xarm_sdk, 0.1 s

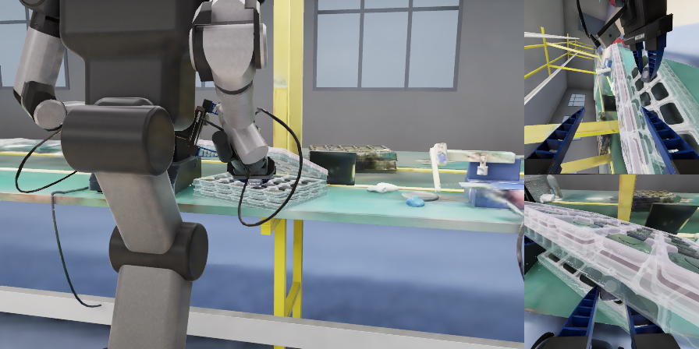R 203 -205 61, 84 12 -53, 14 -99 1, 39. L 265 -103 179, 10 -96 -27, -29 23 -93, 102. Camera -1062 -526 328, 96 23 -18, 23 -97 0
right.set_servo_cartesian([203.3, -204.7, 61.0, 179.4, -58.3, 8.7])
right.set_gripper_position(321)
left.set_servo_cartesian([265.0, -103.1, 179.3, -106.4, -14.7, -169.5])
left.set_gripper_position(850)

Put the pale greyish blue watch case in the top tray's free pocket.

right.set_servo_cartesian([177.4, -207.0, 67.1, 179.5, -58.3, 11.5])
right.set_gripper_position(221)
left.set_servo_cartesian([265.1, -102.8, 179.0, -106.4, -14.7, -169.5])
